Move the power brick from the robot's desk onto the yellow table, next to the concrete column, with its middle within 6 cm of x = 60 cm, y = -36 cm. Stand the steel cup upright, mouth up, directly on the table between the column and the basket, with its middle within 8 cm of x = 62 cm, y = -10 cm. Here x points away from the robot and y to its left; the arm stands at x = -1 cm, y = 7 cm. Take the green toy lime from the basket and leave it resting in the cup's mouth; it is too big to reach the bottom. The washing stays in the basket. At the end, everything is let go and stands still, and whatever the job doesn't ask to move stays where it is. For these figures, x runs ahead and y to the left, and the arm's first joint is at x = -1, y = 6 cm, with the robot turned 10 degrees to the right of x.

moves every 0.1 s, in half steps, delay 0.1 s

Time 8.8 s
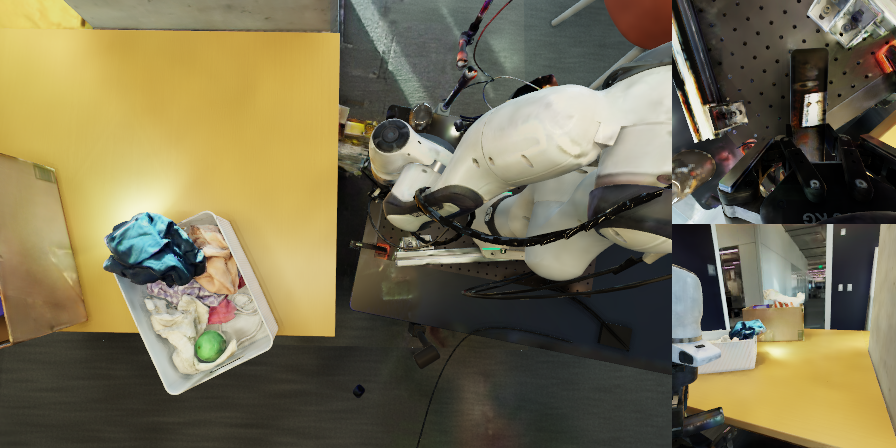C586 R534756291513598487429500429045e585596275

R457400570501484503490
R456434580502480501490
R470464562501484498490
R467482565501482496490
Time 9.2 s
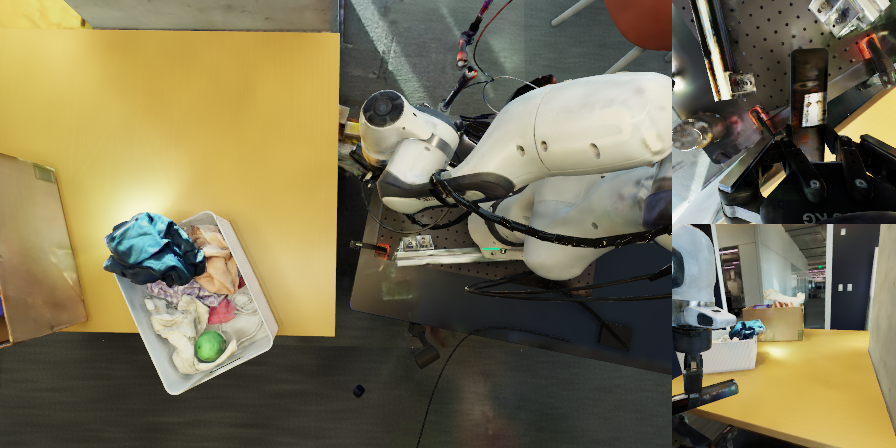C586 R527741299511599489434499424045e596594273

R461494572500478494490
R451500583500474494490
R461500572500480494490
R458502575502480494490
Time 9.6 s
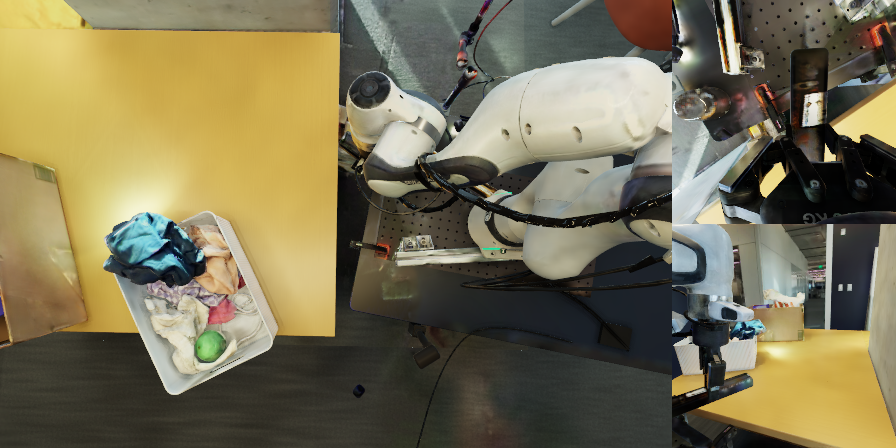C586 R521740307511599490442498419045e591595275

R455502578502476494490
R448500586502474494490
R459498571500480494490
R458498575500478494490
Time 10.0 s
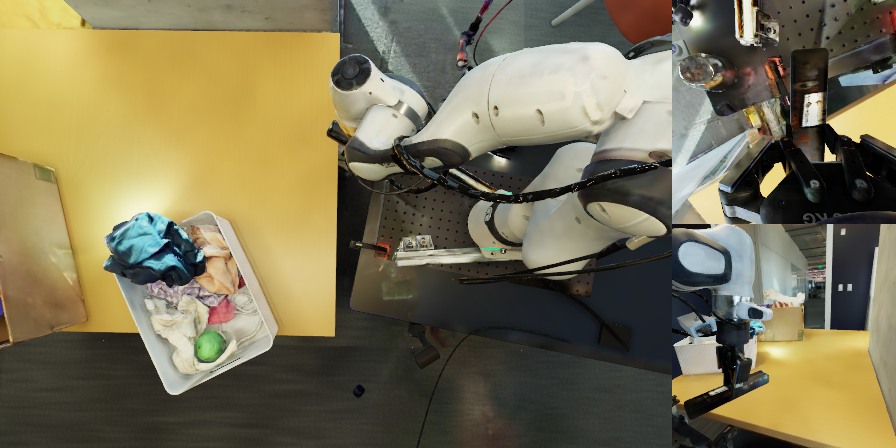C586 R514742317512599492450499413045e583597279

R455498578500476494490
R448498586502472494490
R461498572502480494490
R458500573502478494490
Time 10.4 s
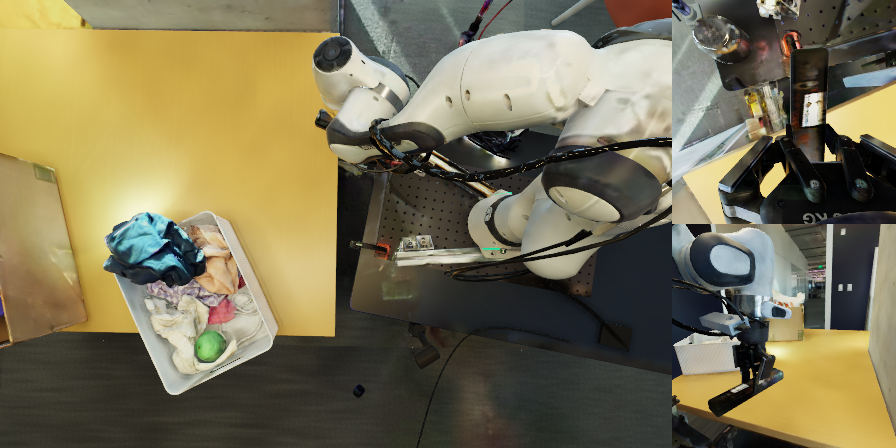C586 R508742326513599493460499408045e576600283

R455500576500476494490
R448498586500474494490
R459498571502480494490
R456502574502480494490
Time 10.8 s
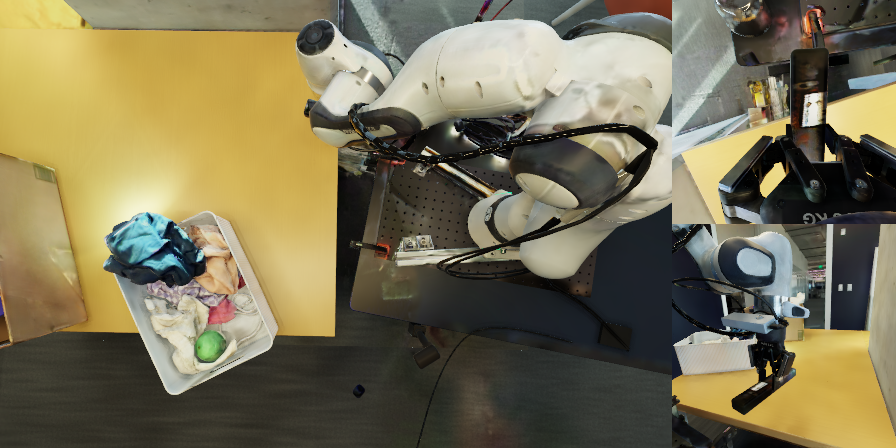C586 R501743336514599494469499405045e569604287

R453504575502476494490
R446504584500474494490
R458502568499480496490
R454508572499480496490
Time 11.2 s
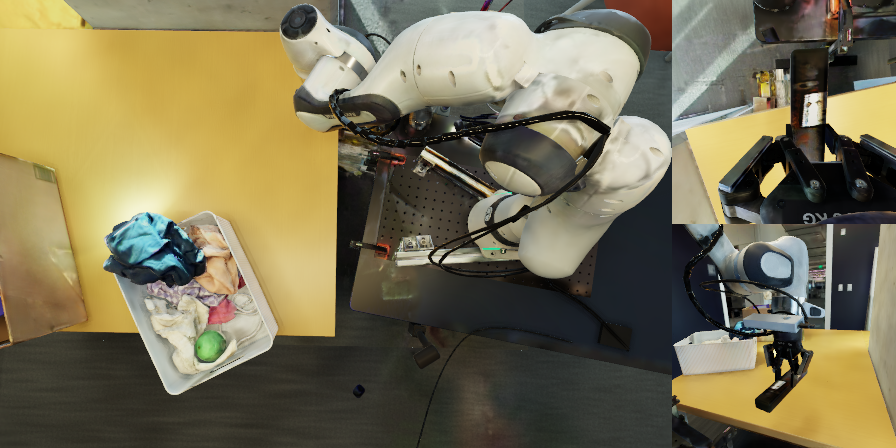C586 R494744345515599496479500402045e563609291

R450512572501478496490
R442514578501476496490
R452510560500480494490
R449516562500480494490
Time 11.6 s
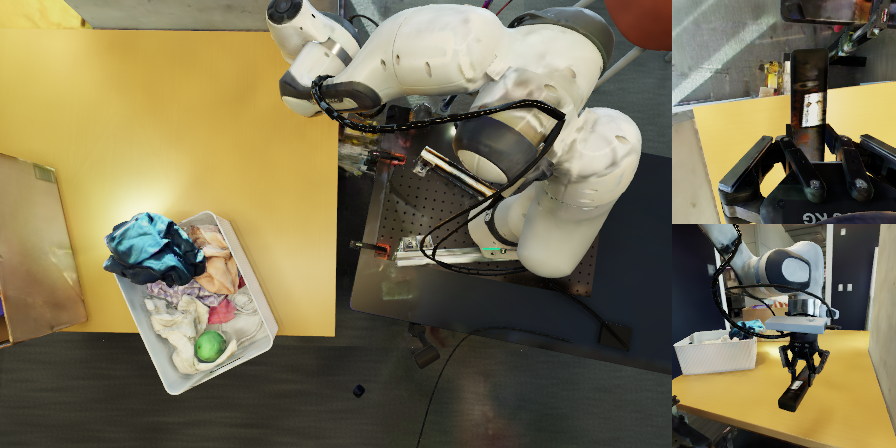C586 R488747354515599498488500401045e557615295

R446520565500478494490
R439524573501476496490
R452518560501482496490
R449526562499484496490
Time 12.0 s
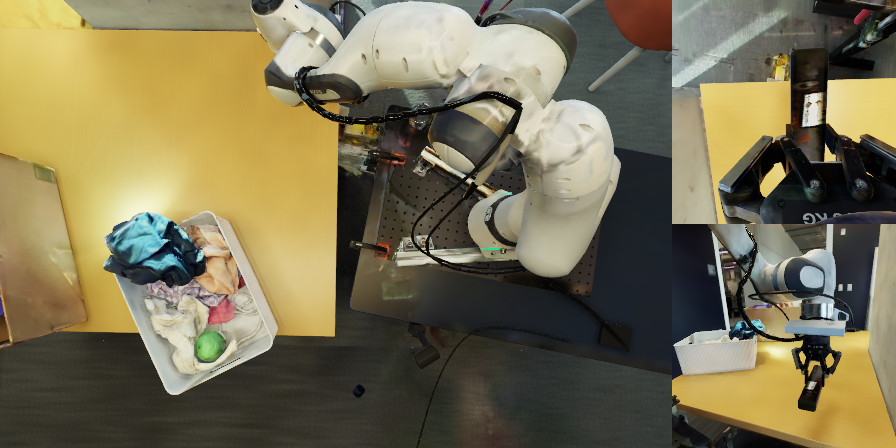C586 R481750362515599500498500400045e551622300

R445530560499482496490
R437536566499480496490
R449528555501484496490
R449534555501484496490
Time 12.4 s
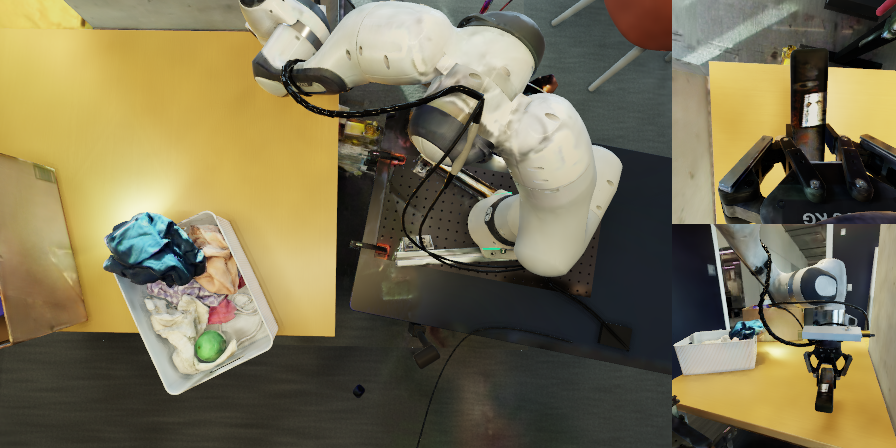C586 R474755370515599500505500400045e546631305

R447540557502484494490
R442542559501482496490
R444552558501484496490
R450556551501486496490
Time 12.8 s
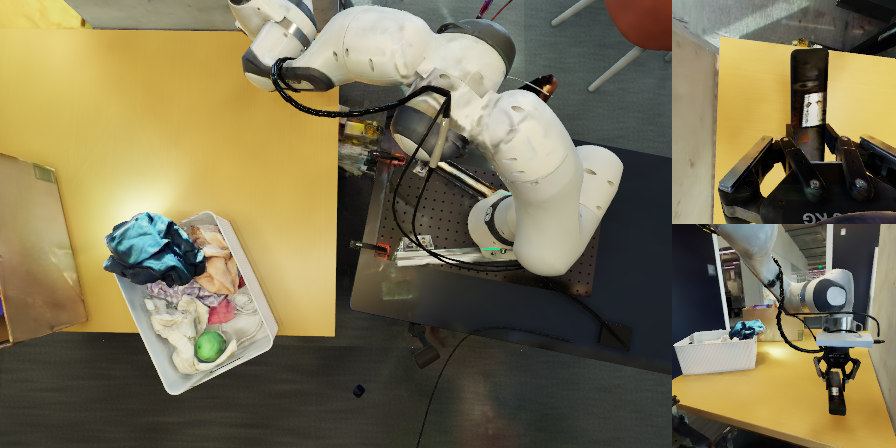C586 R467762376516599502512500401045e542643309

R464546541501490496490
R473542531501492496490
R480534523501494496490
R486528519501494496490
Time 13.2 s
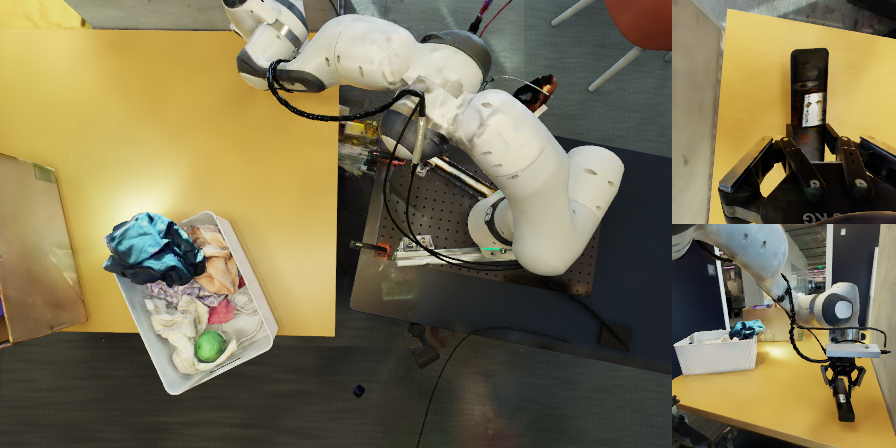C586 R462770380516599503516500401045e539655312

R489522515
R492512512
R494508511
R497506510
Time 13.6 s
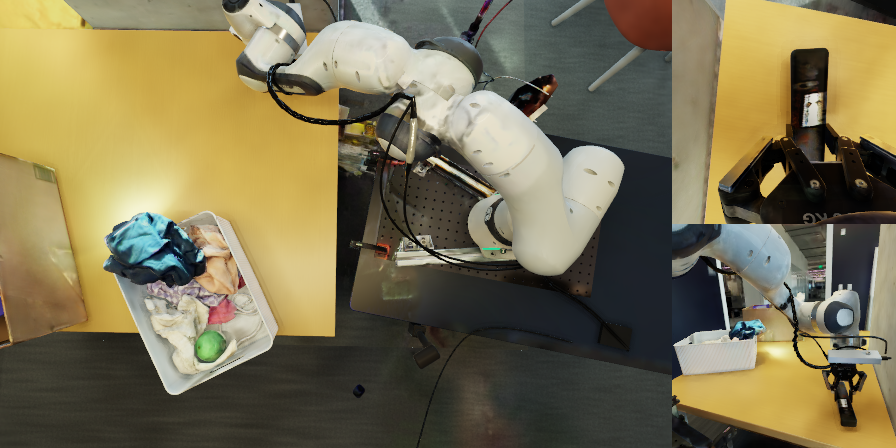C586 R461775382516599503517500402045e538661313

R498508508
R500510506
R500512506
R500506506
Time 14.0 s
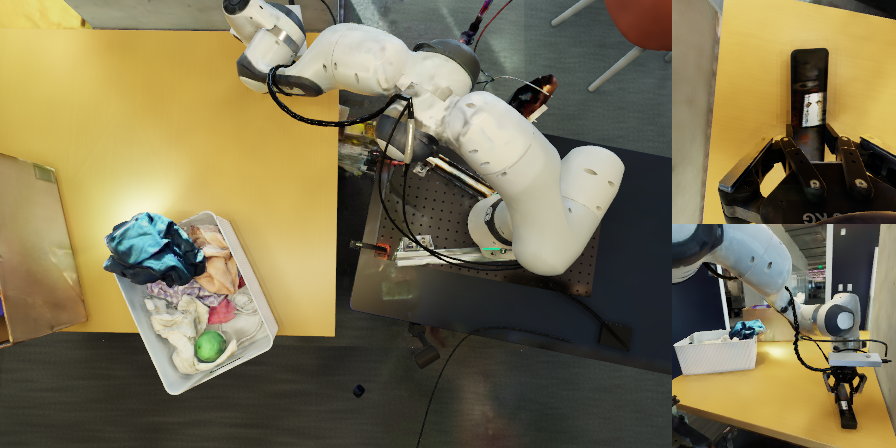C586 R460777382516599503518500402045e538663313

R501504504
R501504504
R501504504
R501504504
R503504503
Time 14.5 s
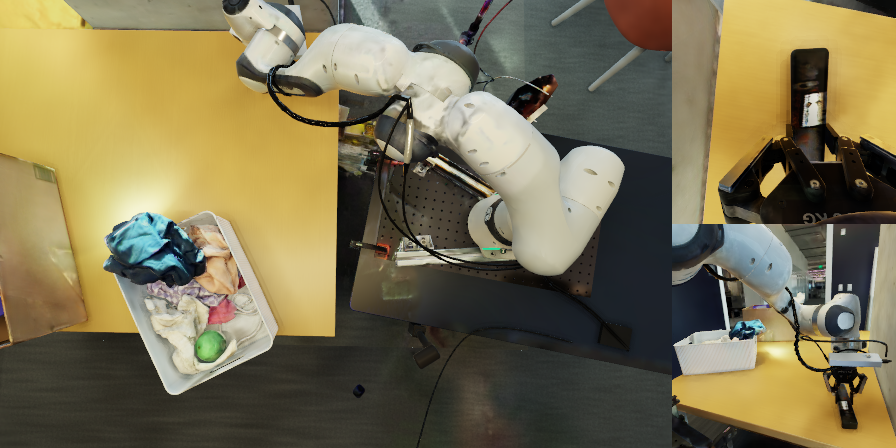C586 R460777382516599503518500402045e537664313

R503504503
R501504503
R502504501
R502504501
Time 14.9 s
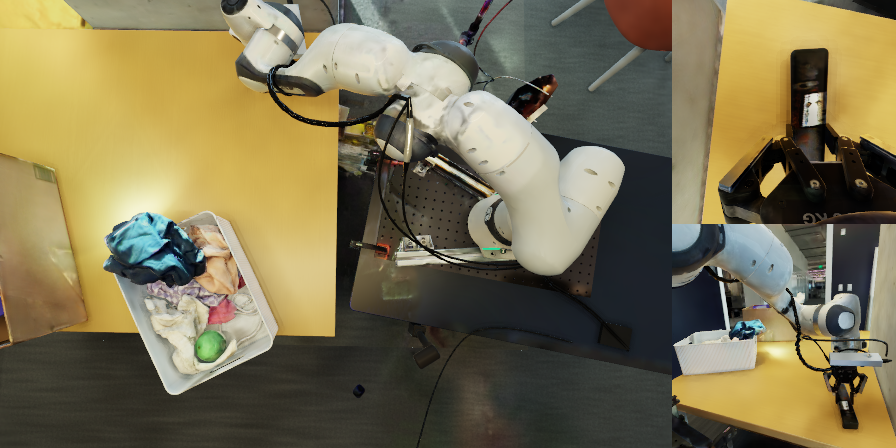C586 R460777383517598503519500402045e538665314

R502504501
R502504501
R502504501
R502504501
R502504501500500500530
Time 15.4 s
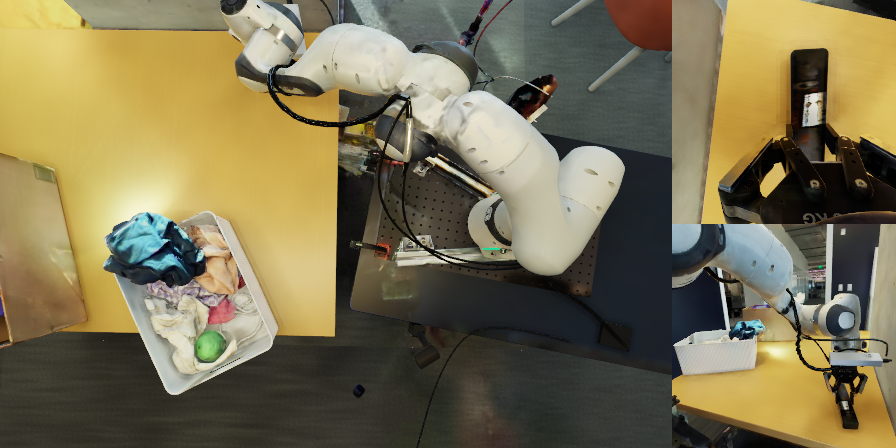C586 R460777383517598503519500402045e538665314

R502504501500500500530
R502504501500500500530
R500502500499500502523
R494494500499500502514
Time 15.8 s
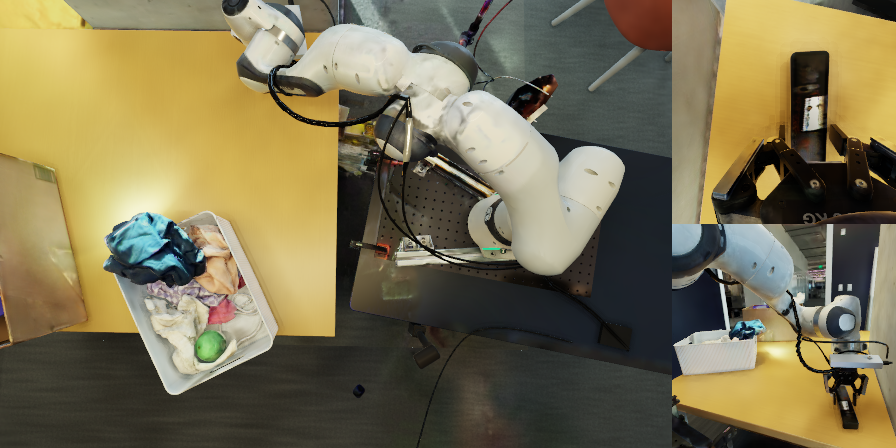C586 R461779383518598503519500402065e538666314

R492492500501500503505
R492492498
R495496496
R497496495
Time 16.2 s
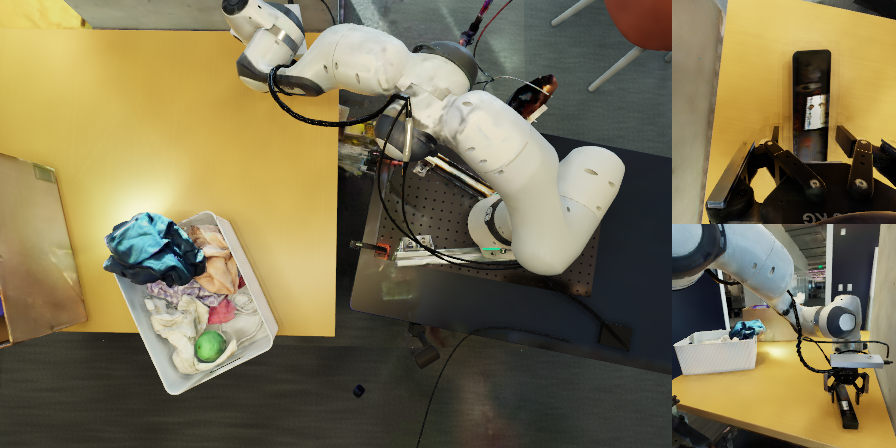C586 R461778383517598503519500402075e538666314

R499496496
R501496496
R501496496
R503496497
R503474497
R503452497
R508412494
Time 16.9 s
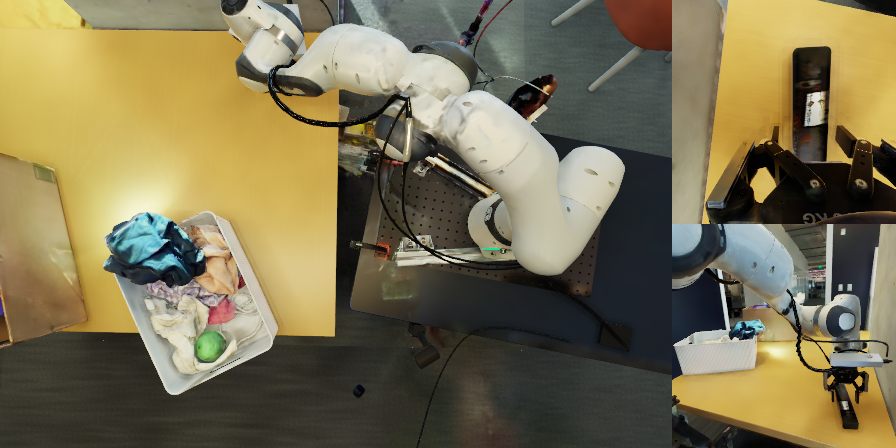C586 R460778383517599504519501402075e538666314

R516380490499498497500
R545364470500490492513
R572358451502484486513
R594388435505478483511
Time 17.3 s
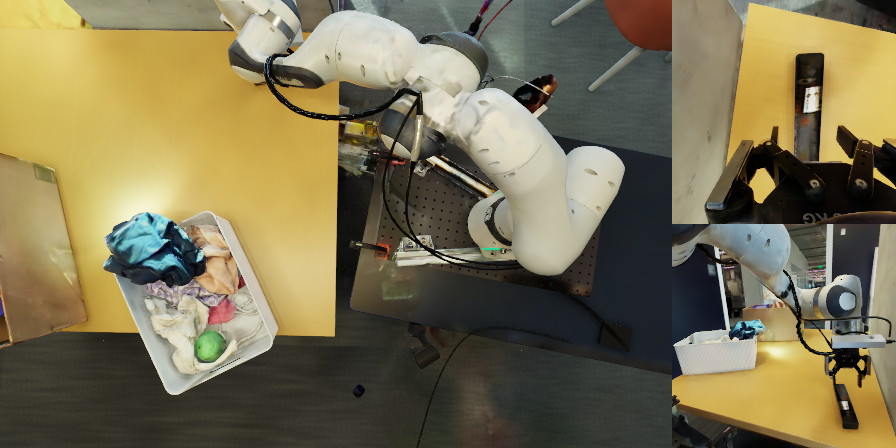C586 R458764384514599505520502402076e539657313

R608420425506476481500
R614448425508474482500
R596470440507478485500
R595476444508478488500
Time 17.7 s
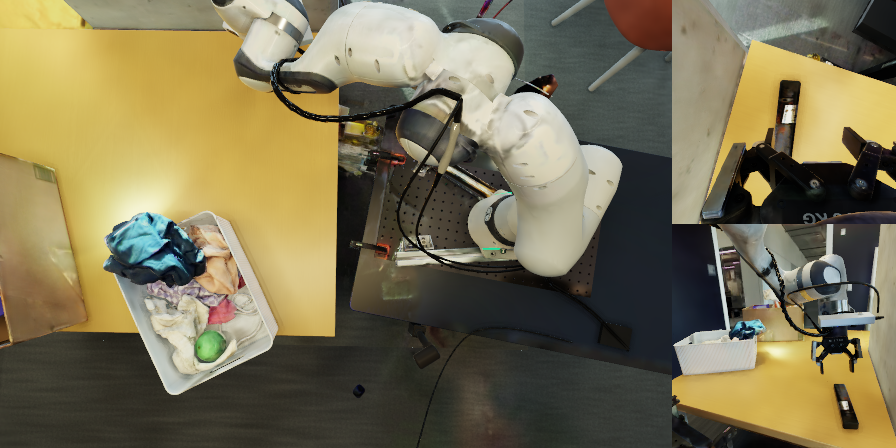C586 R468749375521597511532504405088e544635305

R593474445508476488500
R597470445510474488500
R580472452507478492500
R581468450507478492500
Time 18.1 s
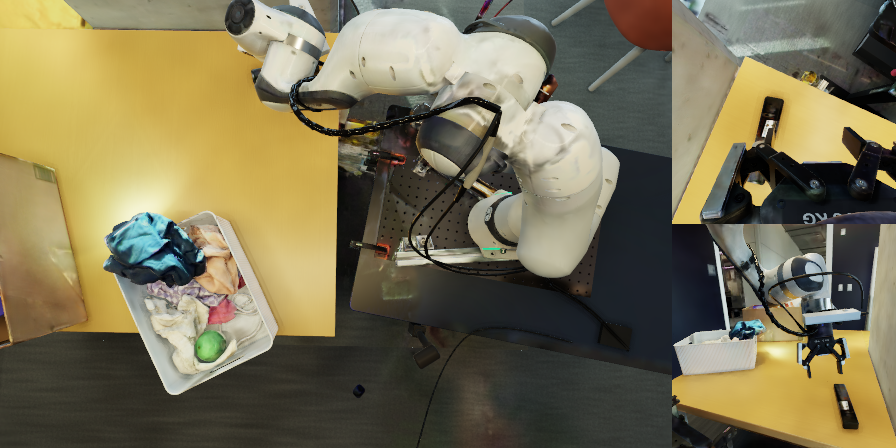C586 R479746367526595518543505410088e549624299

R583466451509476492500
R590464449511474491500
R575470456509480492500
R576470453509480492500
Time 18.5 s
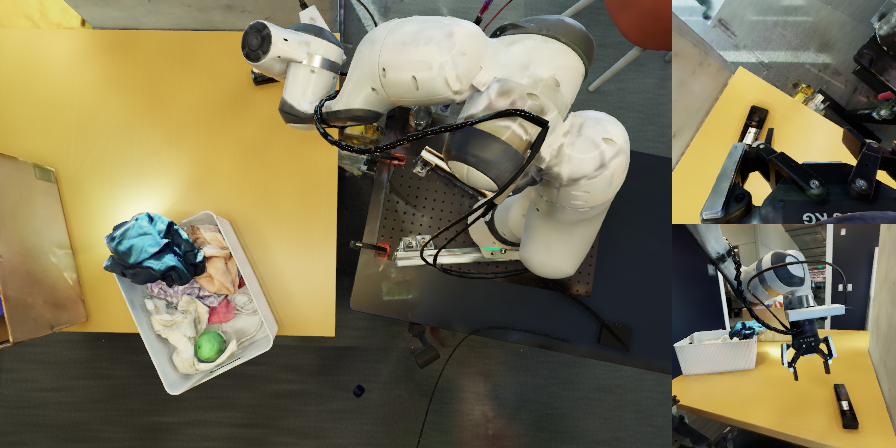C586 R489743360528593524554506416088e555615293

R578470453511478493500
R585470451511476493500
R571472460510482495500
R574474458510482495500
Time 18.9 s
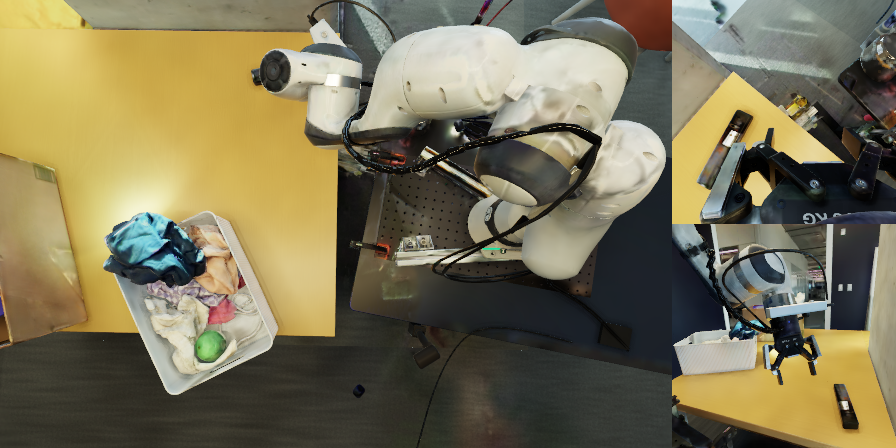C586 R500740353530590531564505424088e562608287

R578476459510482495500
R585480457513478493500
R570482465509484497500
R572486466509484497500
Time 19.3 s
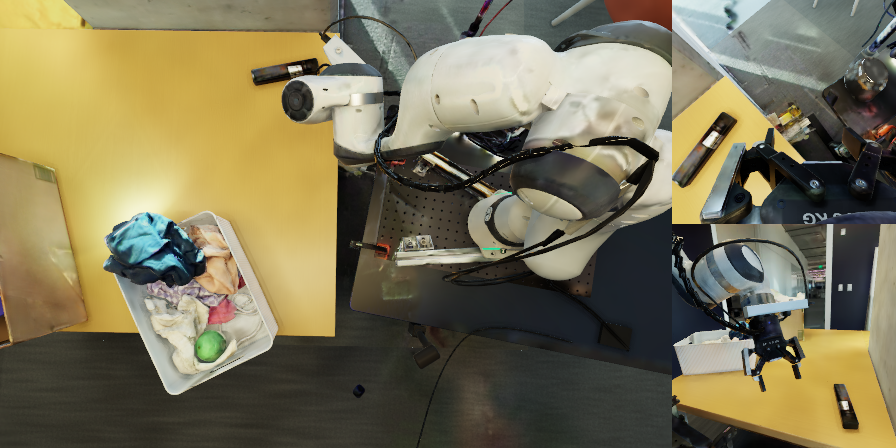C586 R510739347531587539573504432088e570603283

R575488467509482497500
R584492466510480495500
R570492472509484499500
R572496472509484499500
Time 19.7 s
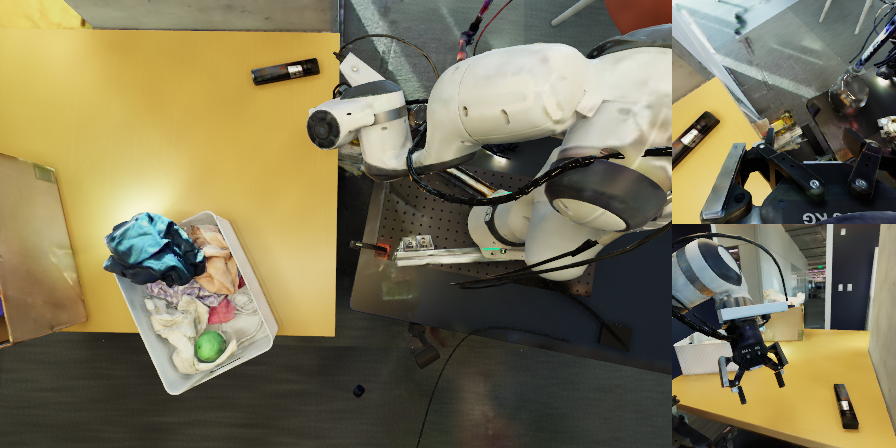C586 R522739341531584545580503440088e577599280

R573500475509482499500
R579504475509480497500
R565502479509484499500
R565504481508486500500
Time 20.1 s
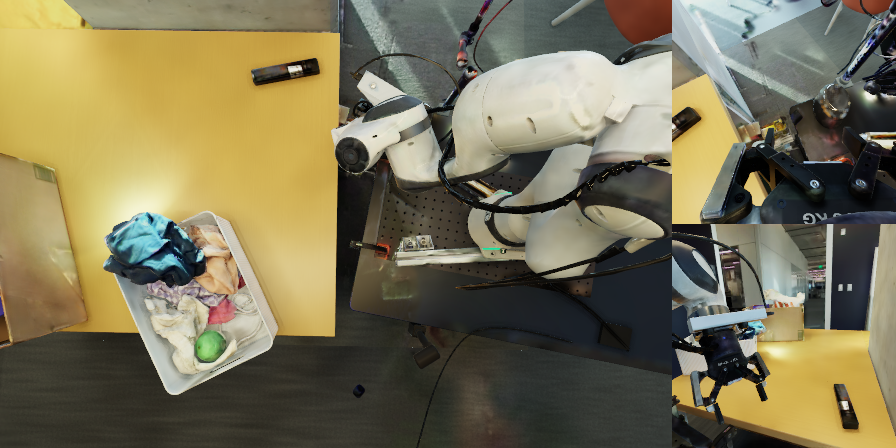C586 R533742336530581551586501449088e584597278

R559506485508486500500
R558508489508488500500
R551506491506490500500
R535502496506492502500
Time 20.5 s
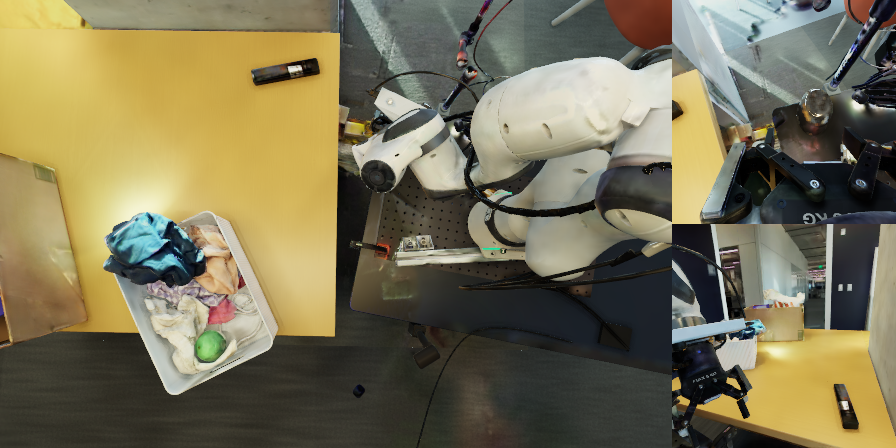C586 R543745332528578556590499457088e588596277

R525498500505494504500
R520496504505496504500
R517496505505496506500
R515496507505498506500
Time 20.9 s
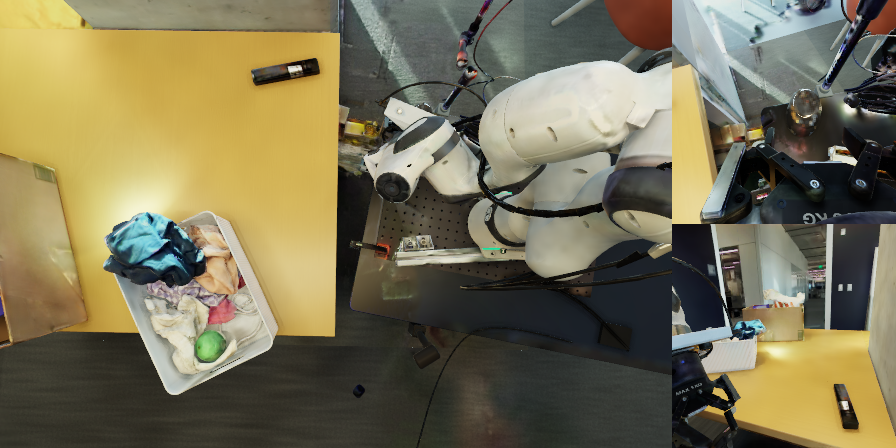C586 R549747330527576559592498461088e589595277

R512496508505498506500
R512494510
R510494509503500505500
R507494511
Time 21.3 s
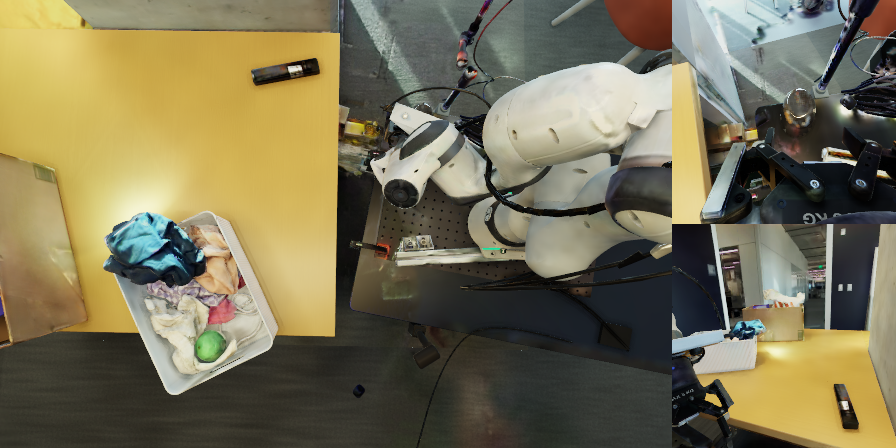C586 R552748329525576560593498464088e590595277

R502492513
R498490514503502505500
R495488515503502505500
R493488517503502505500
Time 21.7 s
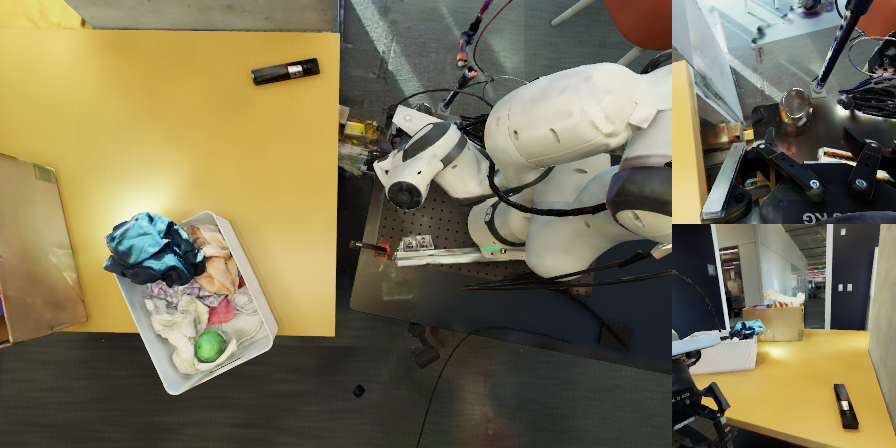C586 R553748329525576560593497464088e590595277

R493488517503502505500
R493488517503502505500
R493490517503502505500
R496492513
R497496510
R497498503
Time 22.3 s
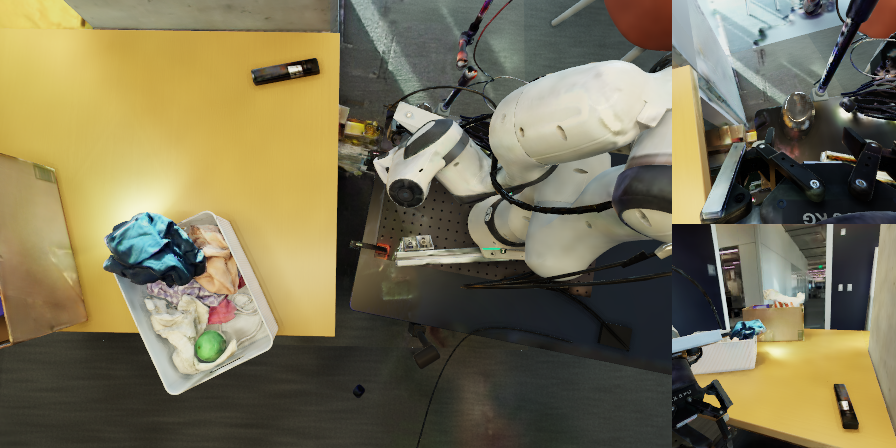C586 R553747330524575561593499464088e592595276

hold
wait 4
R500520506503500499500
R504536514507500498500
R507556523508500496500
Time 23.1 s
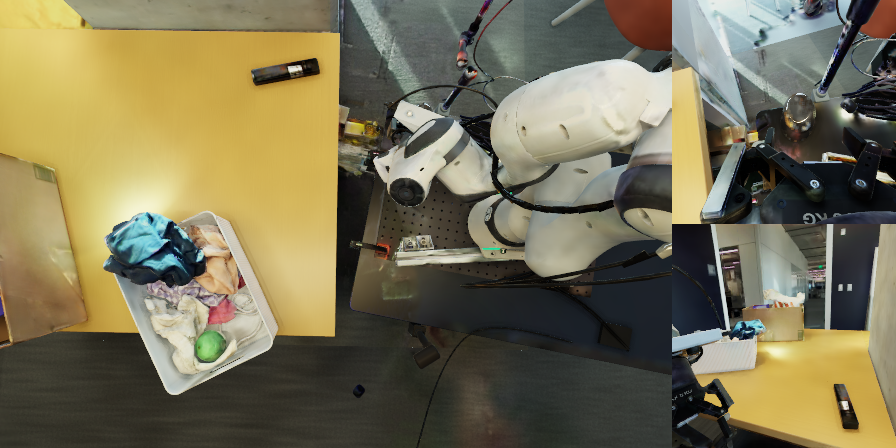C586 R553747331523575562593501464088e591595277

R511570533508502494500
R513574540504502493500
R513574544502502494500
R513570546
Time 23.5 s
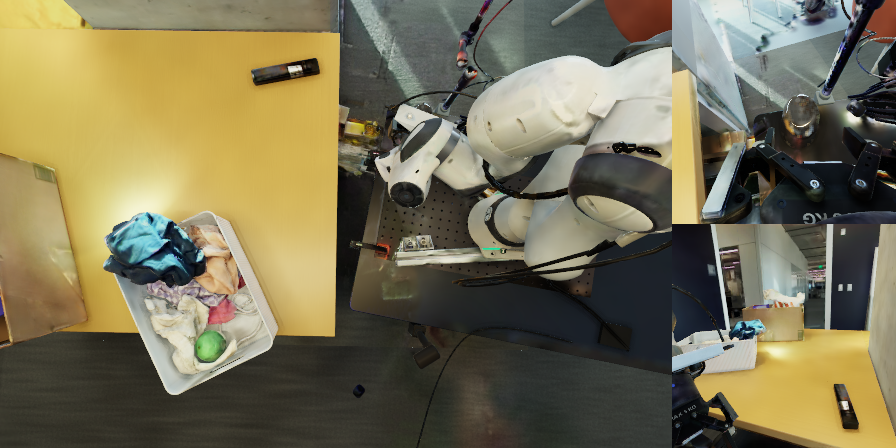C586 R554754335524572565593502464088e581598280

R515564547
R513554540
R511546533
R507540525
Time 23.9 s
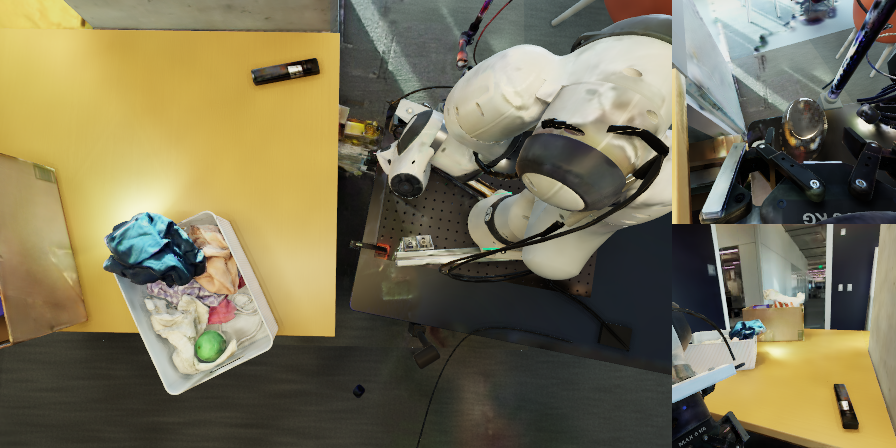C586 R556760340525572565593501464088e572602285

R505534523
R503526516
R503520511
R502514507500500500460
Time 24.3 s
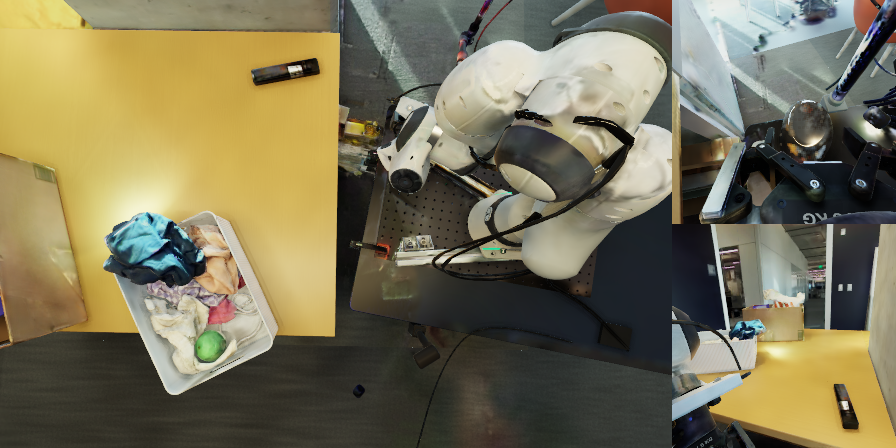C586 R557764343525572565593500463088e567605288

R501510504500500500460
R501510503500500500460
R501508503501500498460
R501508503501500498460
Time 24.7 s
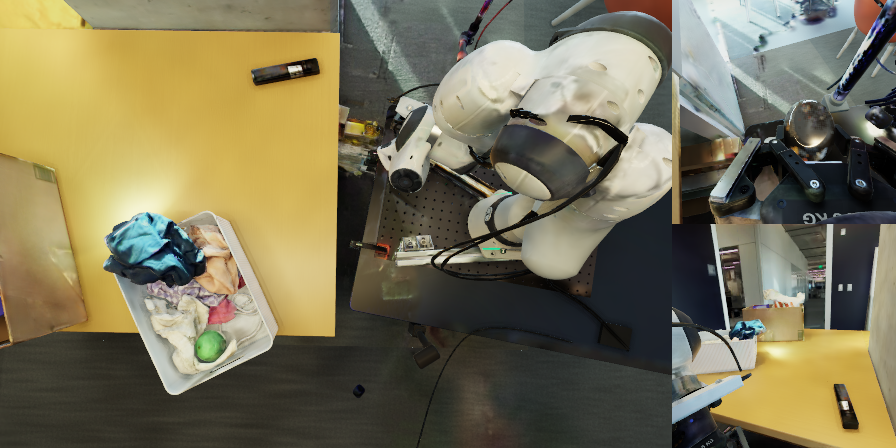C586 R557765343525572565593501463066e566606289

R501508503499500497460
R501508503499500497460
R501508503
R502508501
R502508501
R503508499
R499488496
R496466492
R488426486
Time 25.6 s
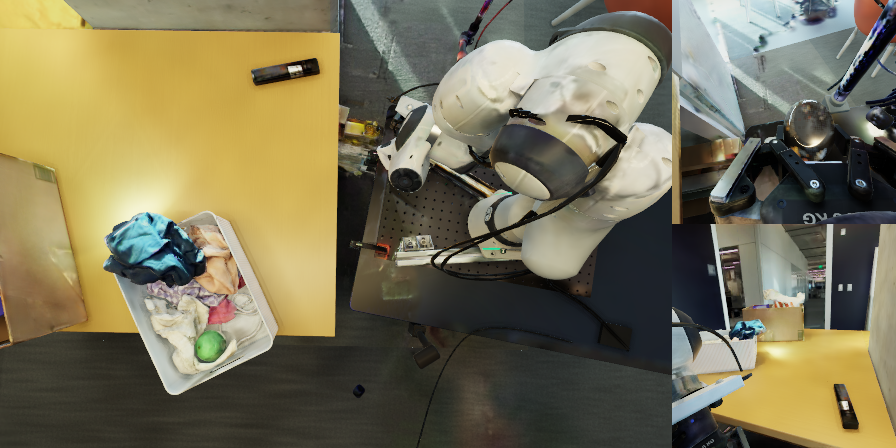C586 R557765344525572565593501463065e567605288

R479388479
R458360466490500505490
R445346453482500511490
R433374445471502518490
